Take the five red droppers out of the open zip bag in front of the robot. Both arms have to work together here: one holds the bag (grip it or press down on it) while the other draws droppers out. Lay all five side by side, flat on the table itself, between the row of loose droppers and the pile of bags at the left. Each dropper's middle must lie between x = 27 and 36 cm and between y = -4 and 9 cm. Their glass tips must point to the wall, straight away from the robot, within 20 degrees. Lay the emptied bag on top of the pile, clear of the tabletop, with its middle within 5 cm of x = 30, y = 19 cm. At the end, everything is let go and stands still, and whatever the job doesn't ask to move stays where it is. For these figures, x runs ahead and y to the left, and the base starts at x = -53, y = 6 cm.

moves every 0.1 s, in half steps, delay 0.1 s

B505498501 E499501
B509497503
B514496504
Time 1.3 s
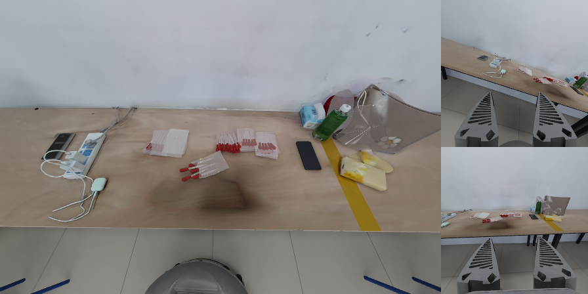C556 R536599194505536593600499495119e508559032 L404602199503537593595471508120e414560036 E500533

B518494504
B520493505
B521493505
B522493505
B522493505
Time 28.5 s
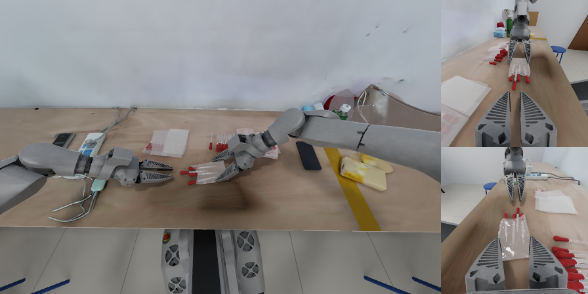C556 R495639311429570489485500599080e600551253 L452635307577563515520499402027e374553215 E500533

L501492506
L501492506
L501492504
L502496502
hold
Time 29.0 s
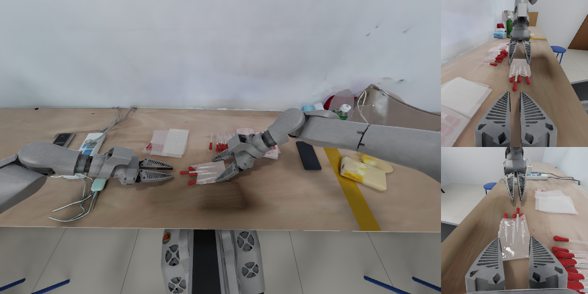C556 R495639311429570489485500599080e600551253 L452634308577562515520500402027e374553215 E500533

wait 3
L522504503
L543510509
L547514509
L541516508
L526518504
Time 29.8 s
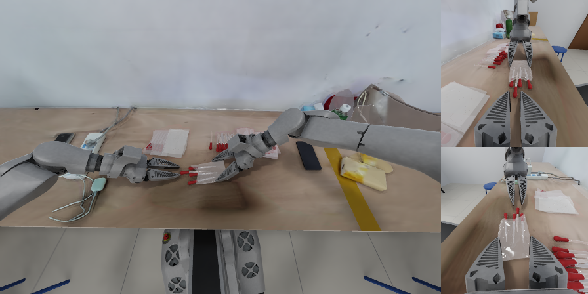C556 R495639311429570489485500599080e600551253 L459636310577562515519501402027e376554217 E500533

L512518502e504496515
L502512500498500502495e500488512
L493498509502500502495
L495498505500500500495
L496504499500500500495
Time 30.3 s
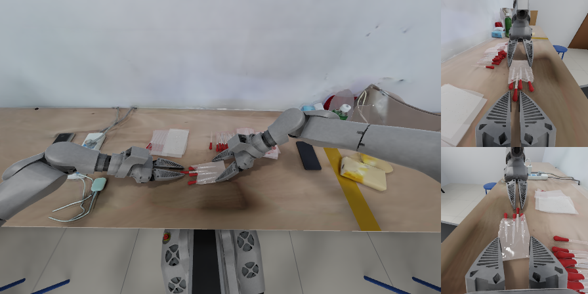C556 R495639311429570489485500599080e600551253 L462638310577563515519500402022e377554220 E500533

L498502500500500500495
L500502498500500500495
L500502498500500500495
L498502500500498500495
L476502496498498500495
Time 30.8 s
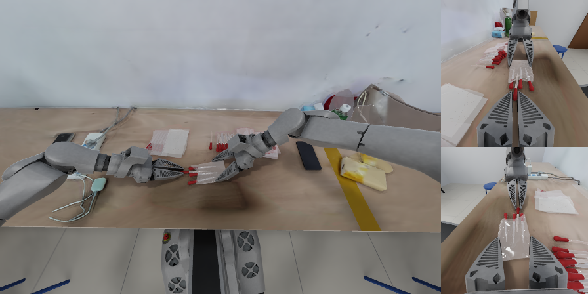C556 R495639311429570489485500599080e600551253 L462638310577563515519501402012e377554220 E500533

L454500495498500500495
L434498496500500500495
L432498498500500500495
L443498499500498500495
L445468500500498500495e483464493
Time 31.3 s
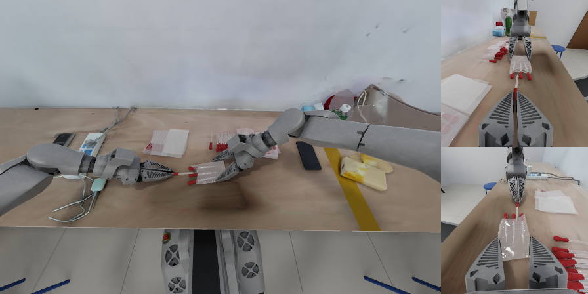C556 R495639311429570489485500599080e600551253 L450638309577562514518500402007e375552218 E500533

L439440499500500500495e477450490
L456450508504500503509
L485478508
L500494502
L499496504
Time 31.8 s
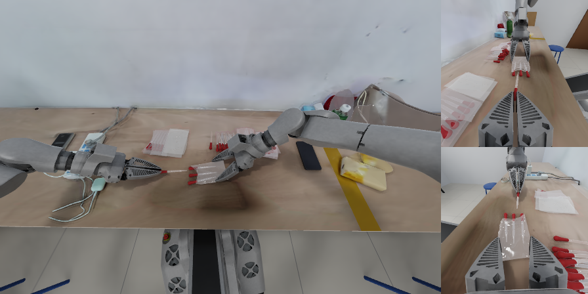C556 R495639311429570489485500599080e600551253 L441631308576563514518500402007e372546216 E500533

L499496504
L499496504
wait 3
L525494520500474500500
L553492536500448500500
L562508520496444501500
L561514513494444501500
L562512518496444501500
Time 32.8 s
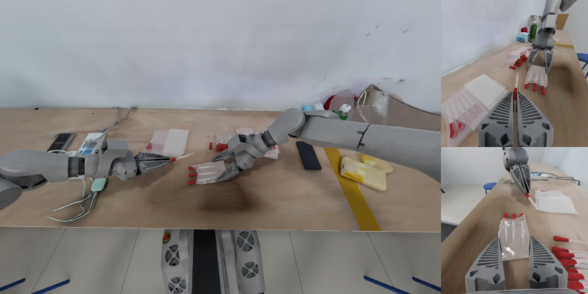C556 R495639311429570489485500599080e600551253 L451627319567561542552501415007e369545208 E500533

L564514516496444501500e516562486
L568510516496446499500e532594503
L577518512496448497500
L576512520498452498500
L559502513498470498500
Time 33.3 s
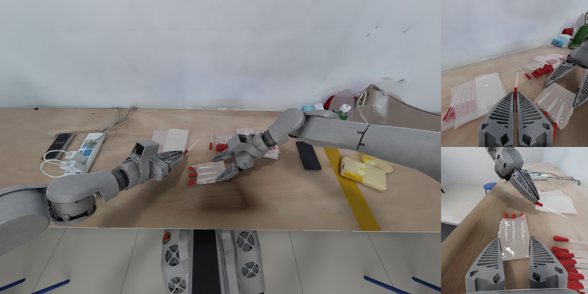C556 R495639311429570489485500599080e600551253 L463628327537563569588502452007e377561208 E500533

L566500516499468496500
L560504529500454498500e630618534
L577508526499452496500e665620531
L570510517499462494500
L559506511499472494500
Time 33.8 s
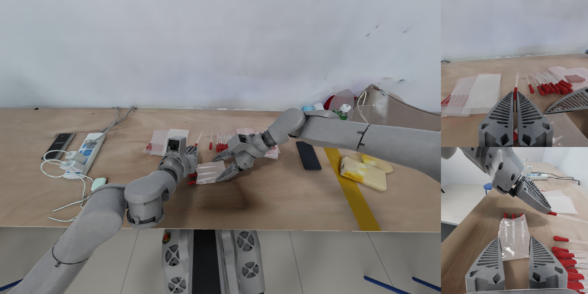C556 R495639311429570489485500599080e600551253 L475629335508562578599503487008e404586216 E500533

L544510517499470496500
L559528509495468493500
L549540513497480493500
L530546517497494493500
L506536513e528506486
